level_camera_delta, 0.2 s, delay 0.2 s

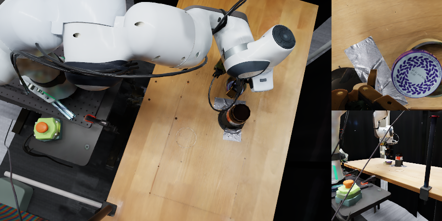R 260 890 295, -9 99 -5, 59 10 80, 85. Camera 949, 0 98 22, 100 0 0

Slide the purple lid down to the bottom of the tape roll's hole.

R508523501501501497495
